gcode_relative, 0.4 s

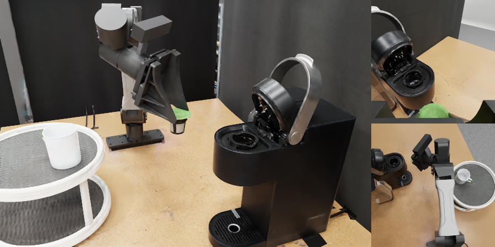R 463 -6 322, 70 60 -38, 64 -77 -3, 43. Camera 1026 -206 603, -83 32 -45, 35 93 1

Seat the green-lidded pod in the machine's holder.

G91 G1 X8.6 Y36.5 Z6.4 A-0.3 B-0.1 C3.0 S37.4
